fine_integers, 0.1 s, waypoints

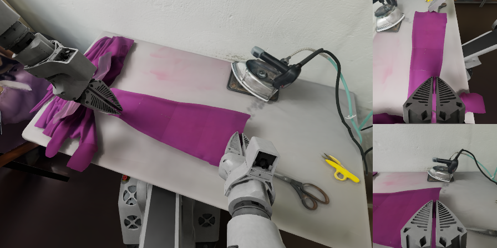R 220 -241 109, 75 -24 -62, -31 -95 0, 8. L 314 135 113, -12 -40 -91, -95 30 0, 8. Base. Camera 75 -72 552, 39 -2 -92, -2 -100 2
21992,-24065,10948,26771,-4308,12964,797,31422,13453,11256,16418,-22307,3662,782,0,0,0

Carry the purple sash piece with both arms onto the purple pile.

22046,-24154,11064,26748,-4271,12994,0,31391,13429,11243,16405,-22265,3663,0,-15,-12,-7
